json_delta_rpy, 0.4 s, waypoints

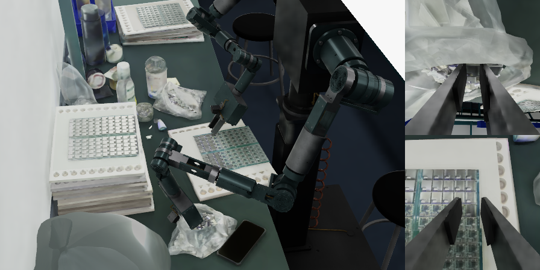R 291 -91 52, 52 6 -85, 14 -99 1, 24. L 430 350 43, -32 -14 -94, 37 -93 1, 16. Camera 579 1542 1306, -12 -78 -61, -99 15 0

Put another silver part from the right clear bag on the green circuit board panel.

{"right": {"position": {"x": 36.5, "y": -61.7, "z": 33.6}, "rotation": {"roll": 0.0, "pitch": 4.5, "yaw": -1.3}}, "left": {"position": {"x": -28.8, "y": -57.2, "z": 36.8}, "rotation": {"roll": 0.1, "pitch": -0.2, "yaw": -3.1}, "grip": 0.14}}
